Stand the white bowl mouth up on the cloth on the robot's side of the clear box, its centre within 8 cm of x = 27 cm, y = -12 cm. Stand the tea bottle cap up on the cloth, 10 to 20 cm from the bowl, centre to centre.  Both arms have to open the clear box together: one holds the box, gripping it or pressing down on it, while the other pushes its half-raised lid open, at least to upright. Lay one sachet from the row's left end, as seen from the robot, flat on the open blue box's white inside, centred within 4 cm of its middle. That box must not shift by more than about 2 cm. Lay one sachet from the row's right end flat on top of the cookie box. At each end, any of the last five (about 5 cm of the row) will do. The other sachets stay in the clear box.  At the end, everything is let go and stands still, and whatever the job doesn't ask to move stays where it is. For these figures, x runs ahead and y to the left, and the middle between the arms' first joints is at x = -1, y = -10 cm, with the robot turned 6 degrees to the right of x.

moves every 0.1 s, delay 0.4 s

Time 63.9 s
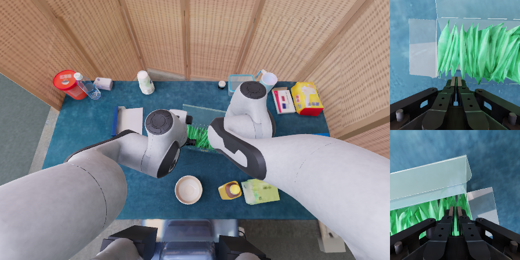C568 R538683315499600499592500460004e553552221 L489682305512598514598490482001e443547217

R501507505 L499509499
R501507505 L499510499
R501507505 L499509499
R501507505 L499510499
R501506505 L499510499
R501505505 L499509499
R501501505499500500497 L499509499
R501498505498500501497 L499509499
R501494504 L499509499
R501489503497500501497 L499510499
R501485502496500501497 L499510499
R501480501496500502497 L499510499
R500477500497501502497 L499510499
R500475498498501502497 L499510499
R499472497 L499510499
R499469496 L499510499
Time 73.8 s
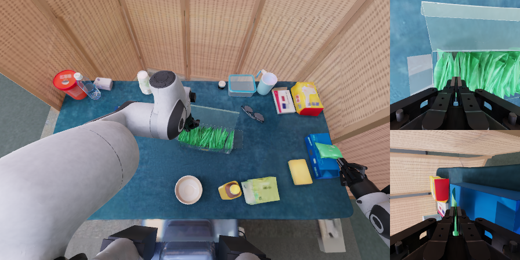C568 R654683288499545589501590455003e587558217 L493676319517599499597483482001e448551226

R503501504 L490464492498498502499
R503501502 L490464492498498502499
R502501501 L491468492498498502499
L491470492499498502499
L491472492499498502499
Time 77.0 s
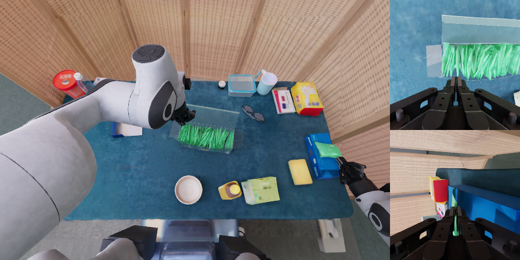C568 R656685290498544590501590456003e589561219 L489654317516599497597484484001e439546216

hold
R500499500500500501517 L501506501499500500514
R500499500500500501517 L502510502499500500513
R500499500500500500515 L505522503499499500512
R500499500500500500505 L507533505
R500497499 L510543505499498498500
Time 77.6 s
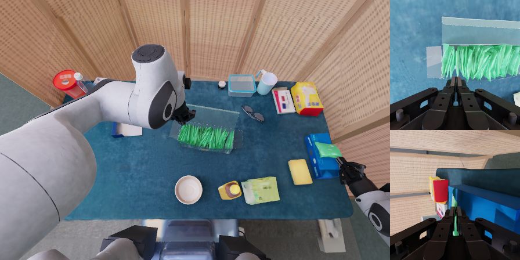C568 R656685290498544590501590456003e589561219 L489654317516599498597484484001e439546216

R500496497 L511549505499498498500
R500493491 L511548504499499498500
R501491485 L510544504
R500481479 L509536503
R499472474 L508529502
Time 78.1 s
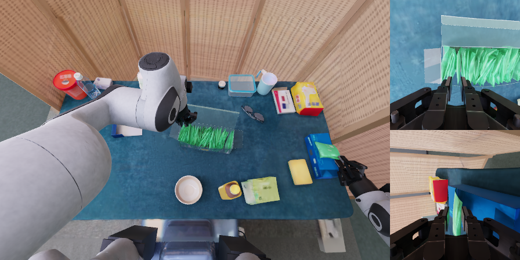C568 R655685290498544590501590456020e589560219 L490662318515599498598485486015e443548220

R499461474 L507521501499501497500
R498454475 L507515501499501497500
R498455477 L506511501499501497500
R498460481 L506508501
R497467484 L506507501
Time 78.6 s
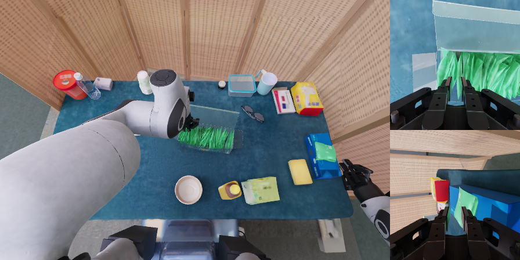C568 R656680284499544590501590456020e587558215 L492677319515599498598485488015e449552226

R497474486 L506507501
R498480488 L506506500
R499485489 L506506500
R500490491 L505505500
R500492492 L505506500
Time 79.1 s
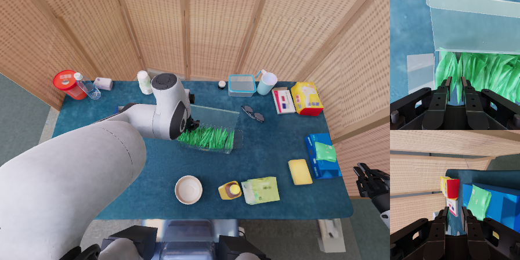C568 R656666278498543590500591457020e581550204 L493680319515599497598485488015e451553228

R501492492 L505507500
R501492492 L505508500
R502491492 L505508500
R502494493 L505508500
R501496494 L505509499
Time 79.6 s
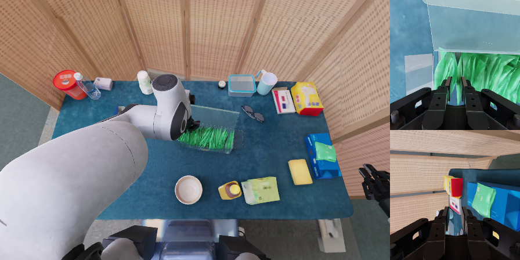C568 R656660276498542591500591458020e578548198 L493681319515599497598484488015e451553228

R501499495 L505509499
R501500495 L505508499
R502500495 L505508499500501498485
R502500495 L504508499500501498485
R502500496 L503508499499501499488
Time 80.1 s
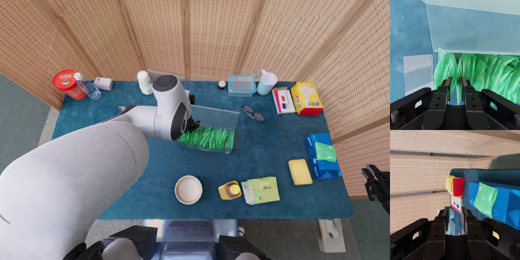C568 R656658275498542591500591458020e576547196 L493682319516599497598484488015e452554229

R501499498 L500509499
L500509499
L500509499
R499501502 L500509499
L500509499
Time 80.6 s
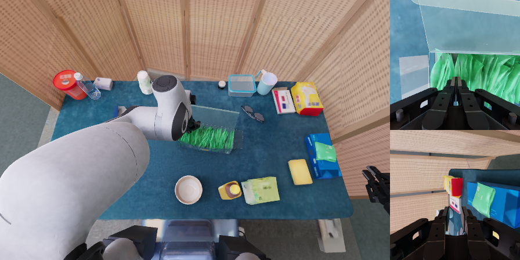C568 R656658274498543590501590457020e576547196 L494682319517598498598482487001e452554229

L500509499
L500509499
L500509499
L500509499
L500509499
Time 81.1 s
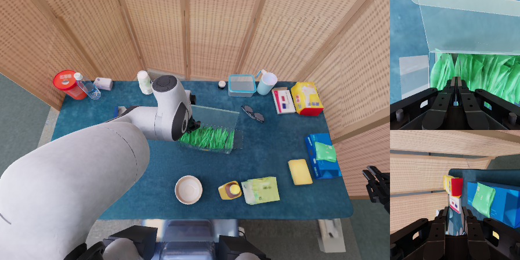C568 R656658274498544590501590456020e576547195 L494682319517598498598482487001e452554229

L500509499
L500509499
L500509499
L500509499
L500509499
L500509499
L500509499
L500509499
L500509499
L500509499
L500509499
L500509499
L500509499
L499506499
L499503499
L498497497499500500514
L497491495499500500513
L496490491499499500511
L496488488
L495487485
L494486483
L494487483
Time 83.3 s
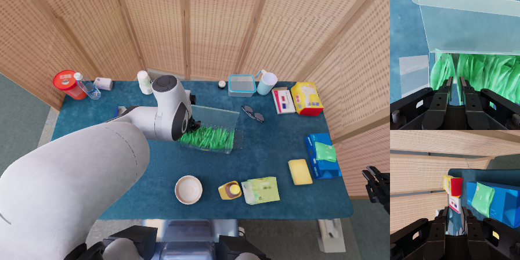C568 R656658274498544590501590456020e576547195 L494682319517598498598482487013e452554229

L494487483499498501500
L493487484
L493487485
L494488488
L494488491
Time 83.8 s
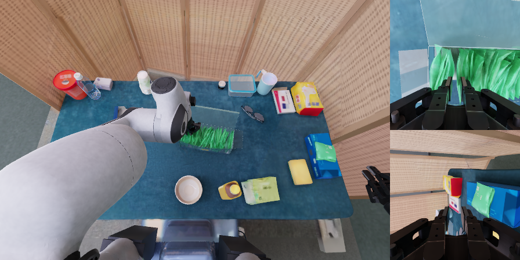C568 R656658274498544590501590456020e576547195 L494681317518598497598482487014e451553227

L495489493
L495489494
L495490495
L495490495
L496490495
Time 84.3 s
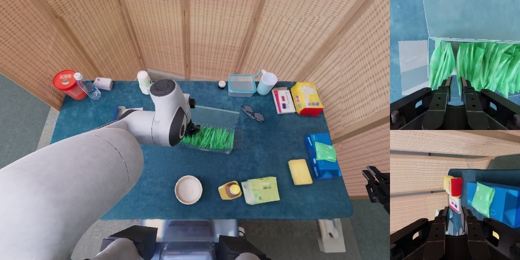C568 R656658274498544590501590456020e576547195 L494680314518598497598482487014e449551225

L498492496
L499496496
L499499498
L500502499
L500502500
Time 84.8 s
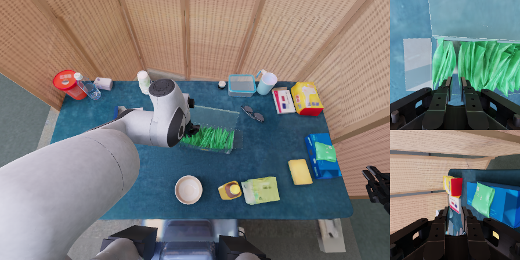C568 R656658274498544590501590456020e576547195 L493678313517599497598483489014e448551224

hold
hold
L501501501
L501501502
L501501502
L501501503
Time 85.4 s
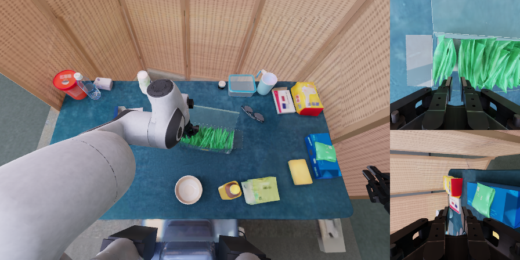C568 R656658274498544590501590456020e576547195 L492677312517599497598483489014e447550222

L501501503
L502503503500499500500
L503504503
L505507502
L507510502500498500500
L507511503
L507511504
L506511505
L505510505501498498500
L505510505501498498500
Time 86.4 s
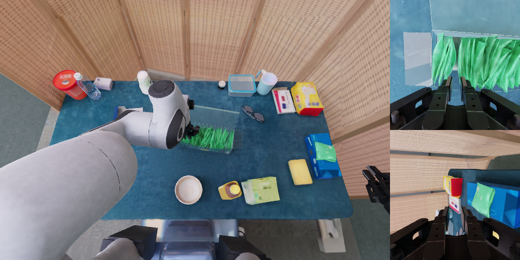C568 R656658274498544590501590456020e576547195 L493679311516599496598483489014e448550223

L505509506502498498500
L505510506502498498500
L505510506502499498500
L504511505502499498500
L504512505502499498500
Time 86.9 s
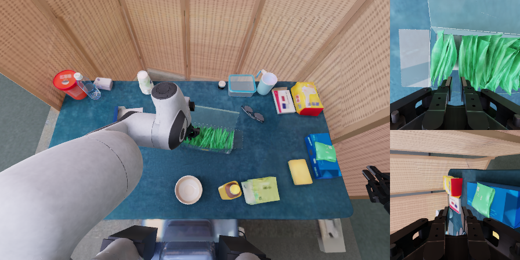C568 R656658274498544590501590456020e576547195 L493681311515599495598484491014e449551224

L503513505502499498500
L503513505
L503513505
L502513505
L502513505502501499486
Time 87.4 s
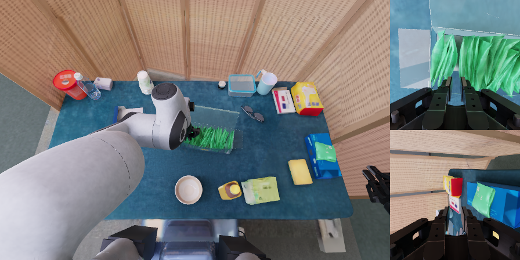C568 R656658274498544590501590456020e576547195 L493682311516599495598484492014e450551225

L502513504502501499486
L501513503502501499488
L500513502
L500513502
L500513502
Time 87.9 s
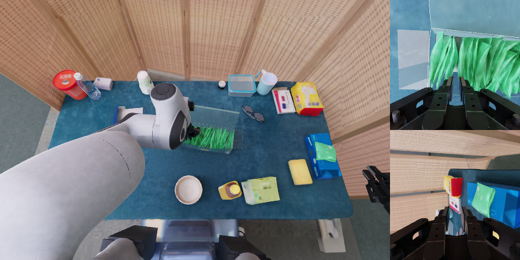C568 R656658274498544590501590456020e576547195 L494682312517598496598483493007e450551225

L500513502
L500513502
L500513502
L500513502
L500513502
L500513502
L500513502
L500513502
L500513502
L500513502
L500513502
L500513502
L500513502
L500513502
L500513502
L500513502
L500513501
L500513501
L500513501
L500511501
L500508501
L500502501
L500495501
L500490504502501501514
L501485507503502501510
L501484511504503502509
L502484513505503503500
L502486512505502503500
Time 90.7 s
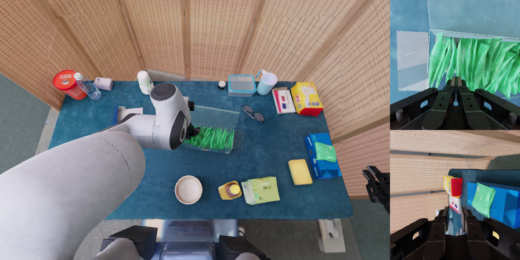C568 R656658274498544590501590456020e576547195 L494682312517598496598482492001e450552225

L502489511504502503500
L501491509504501502500
L500492510504501502500
L500493511504501502500
L501494511504501502500
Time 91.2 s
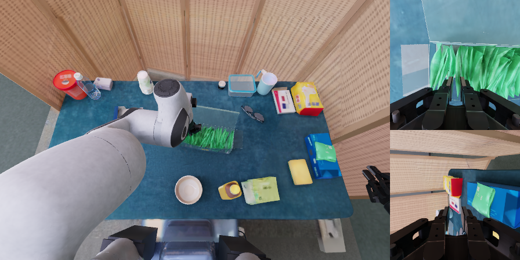C568 R656658274498544590501590456020e576547195 L494679316514599500598486487012e450551225

L501495509504500502500
L501497507503500501500
L500498506
L499499505
L499498505
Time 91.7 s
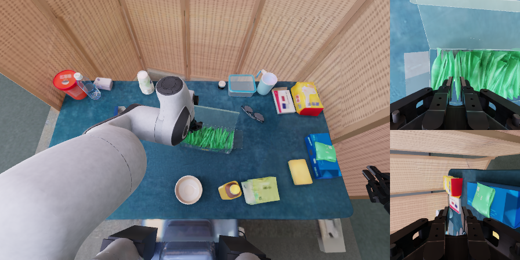C568 R656658274498544590501590456020e576547195 L495677318513599502598488485012e451551225

L500498505
L500498504
L500499502
hold
hold
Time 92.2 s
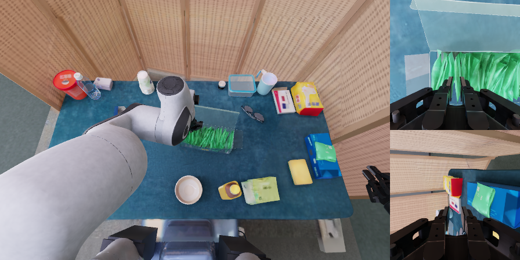C568 R656658274498544590501590456020e576547195 L495677319512599504598489484012e451552225

hold
L500501503
L501502506
L502503512499500501500
L504505518
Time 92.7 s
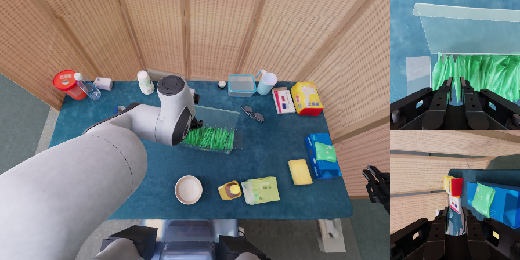C568 R656658274498544590501590456020e576547195 L495677320512599505598489484012e451552225

L504505515
L504507513
L503508511496500500500
L502506507496500499500
L502507504496500499500
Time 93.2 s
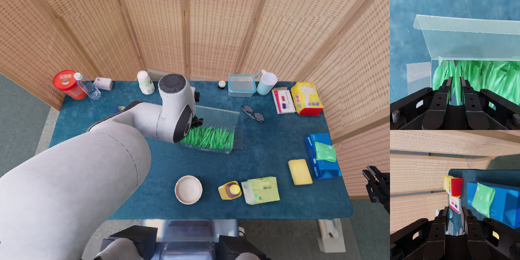C568 R656658274498544590501590456020e576547195 L495677323511599506598490484012e452553226

L502507501496500498500
L502508498496500498500
L502509497496501498500
L502509497497501497500
L502510496497501497500
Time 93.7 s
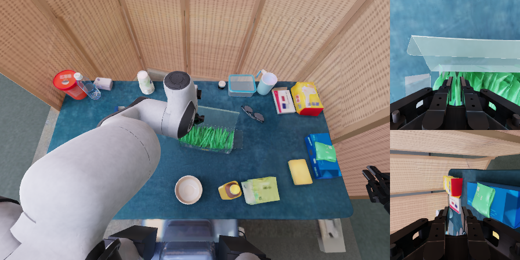C568 R656658274498544590501590456020e576547195 L496680327509599506598492484012e456555230

L502511496497501498500
L502512496497502498500
L502512496497502498500
L502512496497502498500
L501512496497502498500
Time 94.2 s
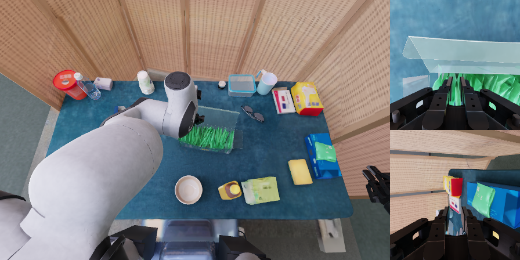C568 R656658274498544590501590456020e576547195 L496681327509599506599492486012e456556230

L501512496497502498500
L501512496497502498500
L501511496497502499500
L501511496498502499500
L501511496498502499500
L501511496498502499500
L501511496
L500511496
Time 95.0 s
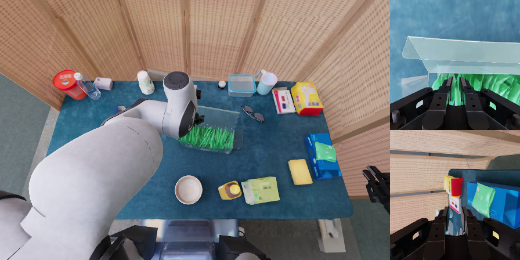C568 R656658274498544590501590456020e576547195 L497681327511599505598490486012e456556230

L500511496
L500511496
L500509496
L500507496
L500502496
L500497496
L500495493497501500509
L500492491496500500509
L499494488496499500507
L499494487496499500500
L499497487496499500500
L499499487496499500500
L500501487496499500500
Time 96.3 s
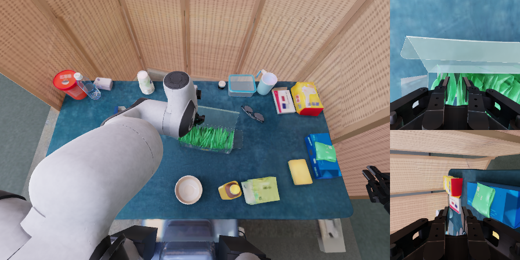C568 R656658274498544590501590456020e576547195 L497681327511599505598490485021e457556230

L500504487497499500500
L500506487497499500500
L500508487497499500500
L500509487497499500500
L500510487497499500500
L500510487497499500500
L500510487497499500500
L500510487497499500479
L500510487497499500479
L499510488497499500482
L497511488497499500491
L496511489497499500495
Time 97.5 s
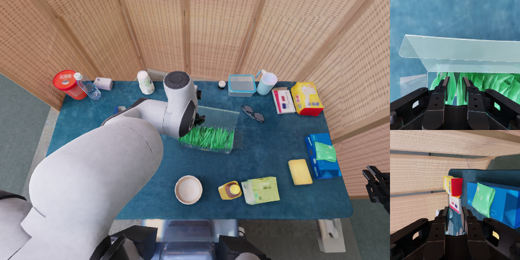C568 R656658274498544590501590456020e576547195 L497681327511599504598490486020e457556230

L496511489497499500495
L496511489497499501495
L496511489497500501495
L496511489497500501495
L497511489497500501496
L497511489497500501496
L497511489497500501496
L497511488497500501496
L497511488497500501496
L497511488497500501496
L497511488497500501496
L497511488497500501496
L497511488497500501497
L497511488497500501497
L497511488497500501497
L497511488497500501497
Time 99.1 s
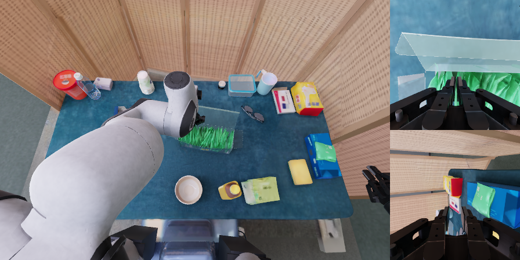C568 R656658274498544590501590456020e576547195 L498681327511599504598489486003e457556230

L497511488497500501497
L497511488497500501497
L497511488497500501497
L497511488497500501497
L497511488497500501497
L497510490497500501497
L498508491497500501497
L499505494497500501498
L500502497497500501498
L500501499497500501498
L501500500497500501498
L501500500497500501516
L500500500497500500517
L500500500498500500515
L500500500498500500506
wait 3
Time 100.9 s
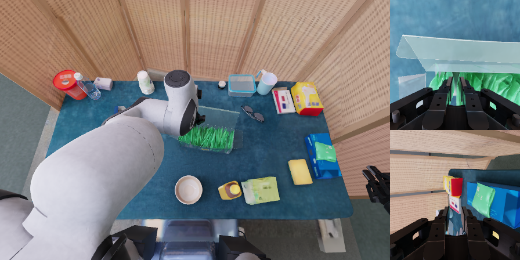C568 R656658274498544590501590456020e576547195 L498681327511599503599490486012e457557231

hold
hold
hold
hold
L500500499
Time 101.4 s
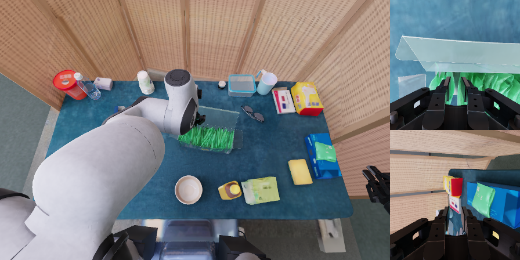C568 R656658274498544590501590456020e576547195 L497681327511599502599490487018e457557231

L500501499
L499502498500500498500
L499504497
L497505497500501497500
L494505496
L491505497
L489505497
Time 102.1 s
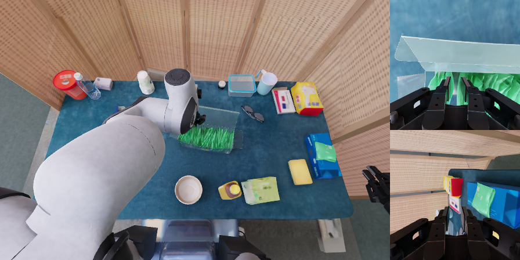C568 R656658274498544590501590456020e576547195 L498681327512599501599489488018e457557231

L488505497
L488505496
L491506495
L494507493
L495509493
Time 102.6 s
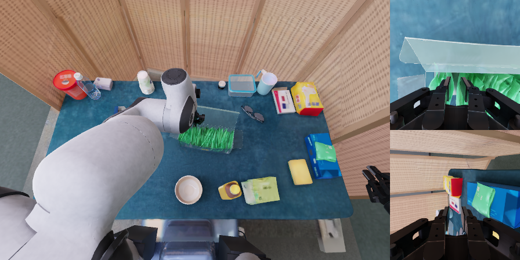C568 R656658274498544590501590456020e576547195 L497681327514599501598486488018e457557231

L496510492
L496511492
L496512492
L496512492
L496512492
L496512492
L496512492
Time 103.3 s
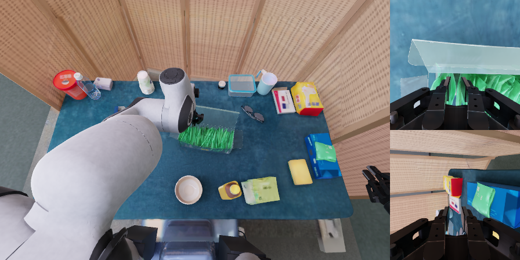C568 R656658274498544590501590456020e576547195 L496681327514599501598486488018e457557232

L496512492
L496512492
L496512492
L496512492
L496511493
L496511493
L496511493
L496511493
L496511493
L496510493
L497509494
L497507496
L497505497
L495505497
L494505497
L492505497
L490506497
L489506497
L488506497
L489506496
L490506496
L492504496
L493503496
L494501497
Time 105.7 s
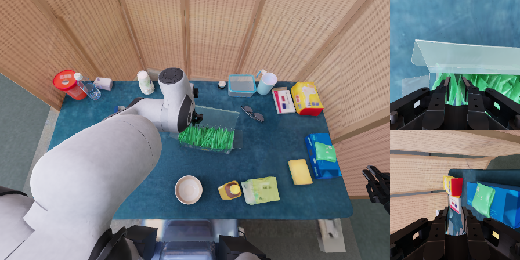C568 R656658274498544590501590456020e576547195 L496682327514599501598486488018e457557232

L494498498
L494495498
L494492498
L495489495
L496487491
L497486487
L497485484
L497486481
L495486480
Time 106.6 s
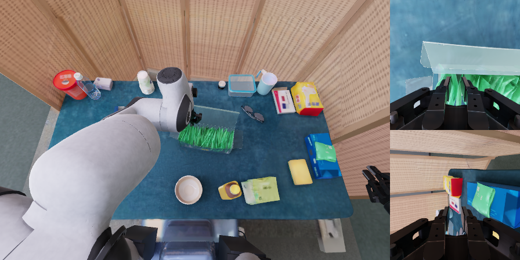C568 R656658274498544590501590456020e576547195 L495681328514599501598486488018e456557232

L494486482
L494486483
L494486483
L494486485
L495487487
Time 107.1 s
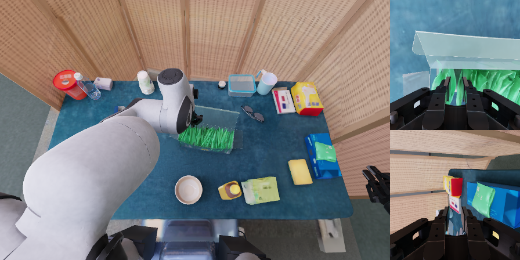C568 R656658274498544590501590456020e576547195 L495681325514599500598486487018e456556230

L495487490
L495488492
L495488493
L495488493
L496489494
